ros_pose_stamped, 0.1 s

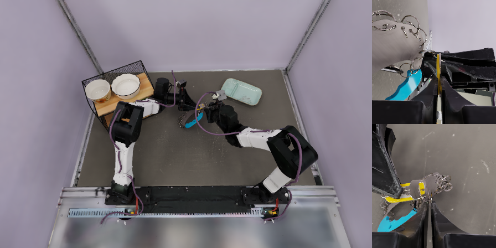R 383 -59 128, 87 42 -26, 39 -91 -16, 5. L 392 -11 139, 1 -99 -16, 2 -16 99, 4. Camera -165 16 960, 49 3 -87, 0 -100 -3
right_pose: {position: {x: 0.3826, y: -0.0589, z: 0.1279}, orientation: {x: -0.786, y: -0.112, z: -0.578, w: 0.187}}
right_gripper: {position: 0.0049}
left_pose: {position: {x: 0.3923, y: -0.0110, z: 0.1386}, orientation: {x: 0.762, y: 0.008, z: -0.003, w: 0.648}}
left_gripper: {position: 0.0039}

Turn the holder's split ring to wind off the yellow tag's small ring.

right_pose: {position: {x: 0.3825, y: -0.0596, z: 0.1274}, orientation: {x: -0.785, y: -0.119, z: -0.578, w: 0.188}}
right_gripper: {position: 0.0000}
left_pose: {position: {x: 0.3922, y: -0.0110, z: 0.1386}, orientation: {x: 0.762, y: 0.007, z: -0.003, w: 0.648}}
left_gripper: {position: 0.0001}
